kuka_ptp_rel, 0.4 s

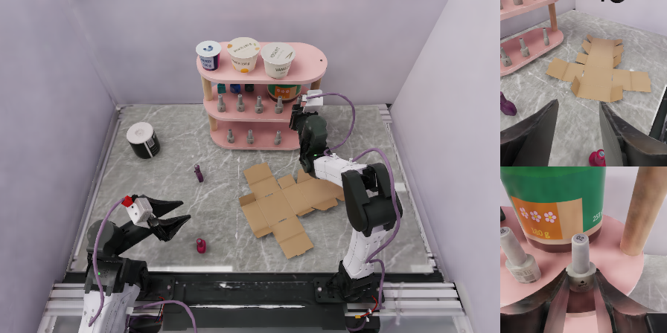R joints 17 105 60 47 11 0, 530 -172 220, 99 11 4, 11 -99 0, 27. L joints -6 3 15 -6 49 -6, 155 164 226, 58 -81 7, -81 -58 3, 45. Camera -187 -25 966, 54 1 -84, 1 -100 0

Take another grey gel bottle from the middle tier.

R: PTP_REL {A1 -0.07, A2 -2.35, A3 1.62, A4 -3.87, A5 -0.04, A6 0.01}
R: GRIP(0.0)
L: GRIP(46.2)
